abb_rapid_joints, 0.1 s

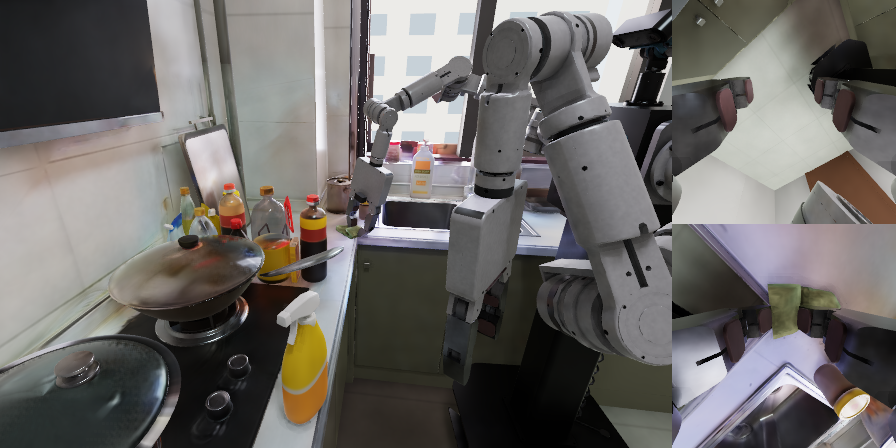R joints 16 82 124 51 -55 57 -14, 656 -331 236, 21 -16 -96, 63 -73 26, 38. L joints -150 -73 112 -105 -71 147 -23, 443 426 357, -8 -6 -100, -65 -75 10, 102. Camera 636 881 767, 8 -92 -38, -100 -9 0
T_ROB_R: MoveAbsJ [15.6,81.5,124.1,51.1,-55.1,57.0,-13.8], vmax, fine, tool0;
T_ROB_R: g_MoveTo 38.5;
T_ROB_L: MoveAbsJ [-149.8,-73.4,112.0,-105.1,-70.7,147.4,-22.7], vmax, fine, tool0;
T_ROB_L: g_MoveTo 102.0;

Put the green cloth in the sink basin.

T_ROB_R: MoveAbsJ [15.2,83.2,123.9,50.0,-55.1,58.4,-13.6], vmax, fine, tool0;
T_ROB_R: g_MoveTo 37.8;
